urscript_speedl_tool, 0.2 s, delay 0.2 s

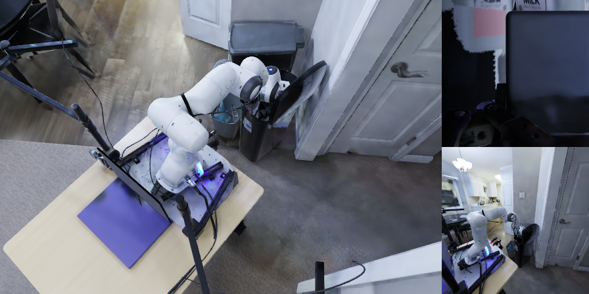R 332 1600 1070, 23 97 2, -65 14 75, 76. Camera 1360, 0 90 45, 100 0 0

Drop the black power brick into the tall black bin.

speedl(in_tool([0.007, -0.001, 0.005, 0.00, -0.02, 0.00]), a=5)
rq_move(150)
